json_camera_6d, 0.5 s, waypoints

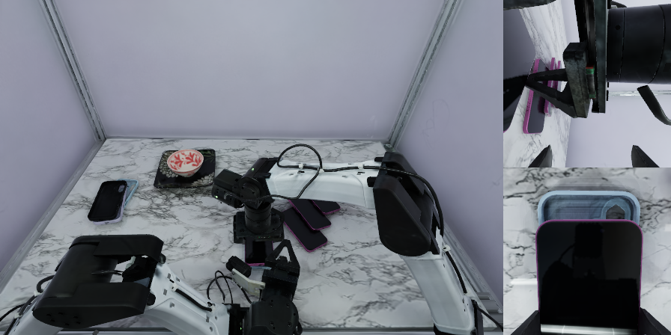R 18 184 714, 3 63 77, 100 -4 0, 71. L 70 187 603, 24 -62 75, 4 -77 -64, 62. Camera 645, 1 -76 -65
{"right": {"position": [0.018, 0.184, 0.714], "rotation": [-0.031, -0.772, 0.635, 0.999, -0.043, -0.004], "gripper": 0.071}, "left": {"position": [0.070, 0.187, 0.603], "rotation": [-0.970, -0.182, 0.160, 0.038, -0.765, -0.642], "gripper": 0.062}}

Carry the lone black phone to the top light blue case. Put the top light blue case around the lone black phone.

{"right": {"position": [0.016, 0.174, 0.715], "rotation": [-0.036, -0.774, 0.632, 0.999, -0.040, 0.008], "gripper": 0.061}, "left": {"position": [0.070, 0.187, 0.603], "rotation": [-0.970, -0.181, 0.161, 0.036, -0.765, -0.643], "gripper": 0.062}}
